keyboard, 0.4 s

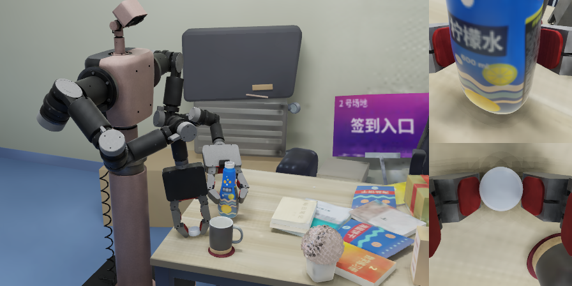R -73 922 1582, 14 99 2, 99 -14 7, 32. L 55 840 1676, 13 47 -87, -99 0 -15, 53. Camera 931, 0 34 94, 100 0 0

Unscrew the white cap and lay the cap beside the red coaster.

R> f1 x1 L> f2 x49
